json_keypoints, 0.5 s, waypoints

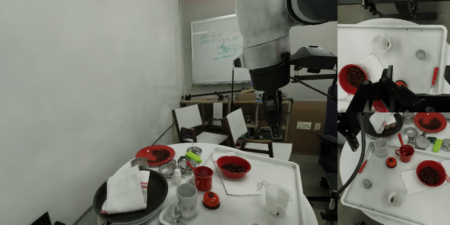R 392 109 385, -18 -19 -97, -3 98 -18, 75. Camera 397 580 546, 55 -80 -25, -83 -55 -6
{"arm": {"points": [413.7, 131.8, 501.2, 392.8, 63.0, 394.1, 390.3, 155.9, 376.7]}}

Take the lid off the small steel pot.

{"arm": {"points": [548.2, 23.0, 422.7, 548.0, -32.4, 308.0, 534.6, 51.4, 299.3]}}
